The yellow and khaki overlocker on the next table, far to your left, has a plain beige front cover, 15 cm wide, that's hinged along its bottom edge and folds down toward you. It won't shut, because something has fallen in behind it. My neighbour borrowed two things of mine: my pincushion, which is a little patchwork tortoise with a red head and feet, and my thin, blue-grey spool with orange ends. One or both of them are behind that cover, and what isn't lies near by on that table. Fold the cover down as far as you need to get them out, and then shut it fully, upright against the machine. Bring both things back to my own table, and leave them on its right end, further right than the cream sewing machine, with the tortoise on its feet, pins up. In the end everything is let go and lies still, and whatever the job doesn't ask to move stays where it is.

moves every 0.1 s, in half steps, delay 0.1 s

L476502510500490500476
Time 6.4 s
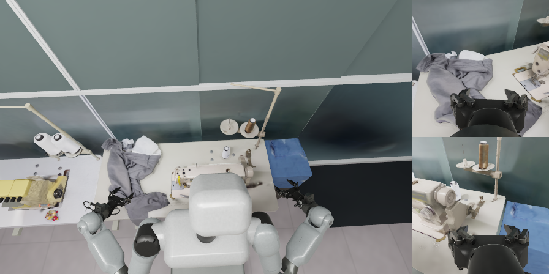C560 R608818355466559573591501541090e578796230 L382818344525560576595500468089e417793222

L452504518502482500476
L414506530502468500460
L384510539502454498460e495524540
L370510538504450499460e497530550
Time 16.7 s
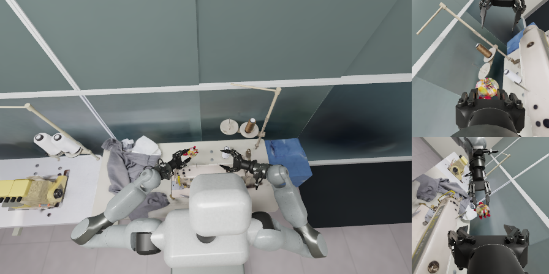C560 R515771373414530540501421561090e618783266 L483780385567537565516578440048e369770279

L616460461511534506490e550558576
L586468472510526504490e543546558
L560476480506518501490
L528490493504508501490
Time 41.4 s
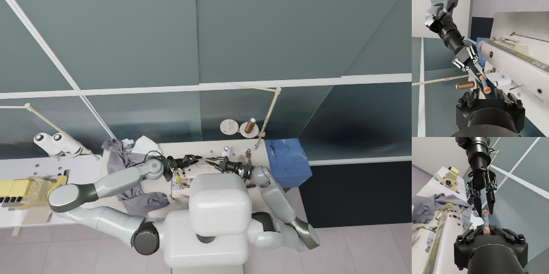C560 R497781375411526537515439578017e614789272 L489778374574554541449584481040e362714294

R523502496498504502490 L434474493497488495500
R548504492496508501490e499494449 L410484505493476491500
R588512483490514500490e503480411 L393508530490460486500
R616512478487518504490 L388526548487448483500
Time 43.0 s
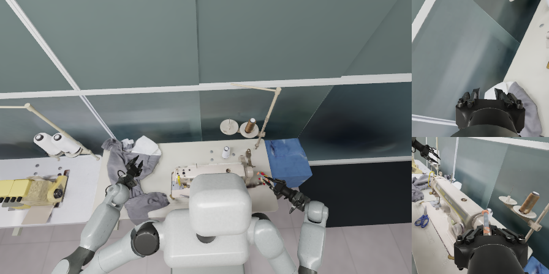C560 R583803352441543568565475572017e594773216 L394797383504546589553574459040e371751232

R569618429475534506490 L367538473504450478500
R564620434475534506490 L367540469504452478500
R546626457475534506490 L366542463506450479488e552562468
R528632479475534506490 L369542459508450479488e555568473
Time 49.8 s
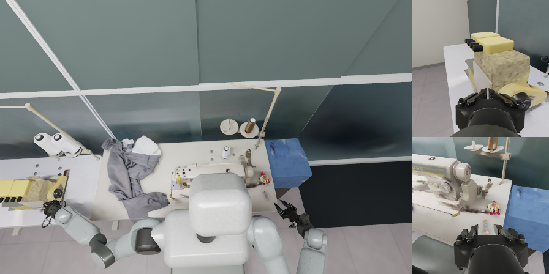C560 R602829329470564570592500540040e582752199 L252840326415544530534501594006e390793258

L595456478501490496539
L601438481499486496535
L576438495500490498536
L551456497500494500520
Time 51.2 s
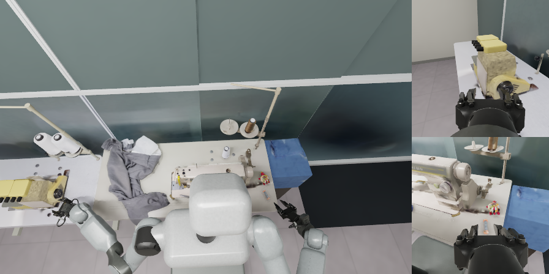C560 R602829329470564570592500540040e582752199 L274829321415548522525501597059e405801248

hold
hold
hold
hold
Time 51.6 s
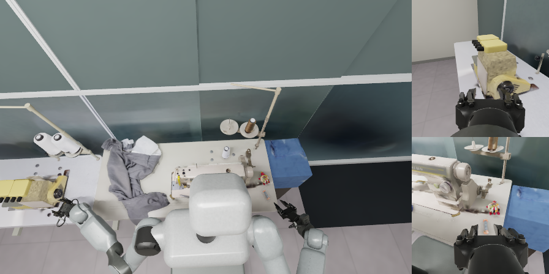C560 R602829329470564570592500540040e582752199 L274829321415548522525501597059e405801248

hold
hold
hold
hold
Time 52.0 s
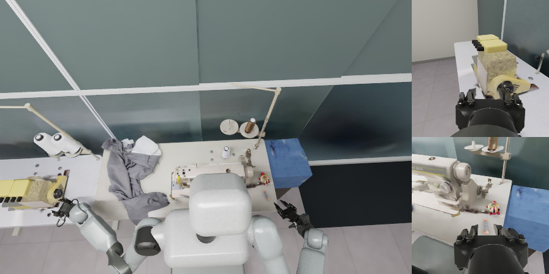C560 R602829329470564570592500540040e582752199 L274829321415548522525501597059e405801248

hold
hold
hold
hold
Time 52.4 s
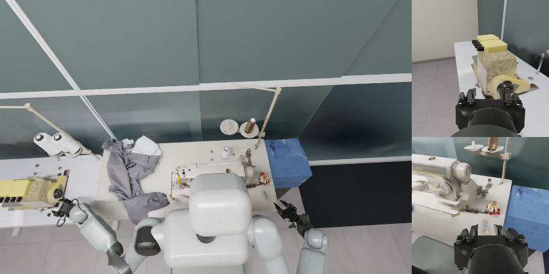C560 R602829329470564570592500540040e582752199 L274829321415548522525501597059e405801248

done
